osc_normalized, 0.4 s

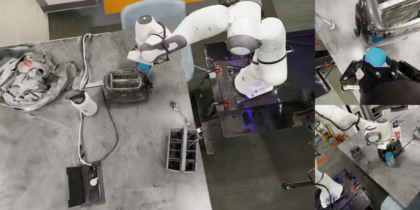R 574 -188 118, 9 18 -98, 89 -45 0, 74. Camera 602 407 1423, -5 -26 -97, -98 17 0

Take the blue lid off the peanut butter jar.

[-0.209, -0.183, 0.206, -0.002, 0.000, 0.000, 0.24]
